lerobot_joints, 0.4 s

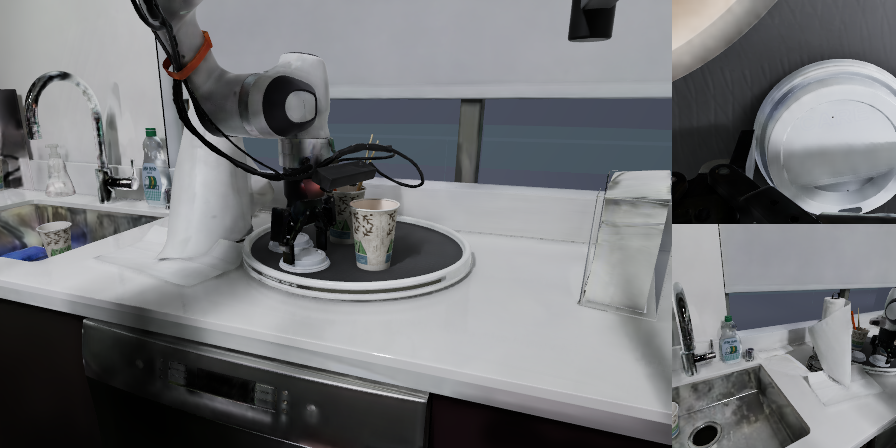R joints -30 29 18 -111 -12 139 -86, 605 -142 31, 0 1 -100, -99 17 0, 84. Camera -49 -541 310, 86 44 -27, 46 -89 0
{"j1.pos": -30.0, "j2.pos": 28.7, "j3.pos": 17.6, "j4.pos": -110.8, "j5.pos": -12.1, "j6.pos": 138.6, "j7.pos": -86.1, "grip.pos": 99}

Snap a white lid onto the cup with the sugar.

{"j1.pos": -29.8, "j2.pos": 28.0, "j3.pos": 17.3, "j4.pos": -111.3, "j5.pos": -12.1, "j6.pos": 138.5, "j7.pos": -86.0, "grip.pos": 100}
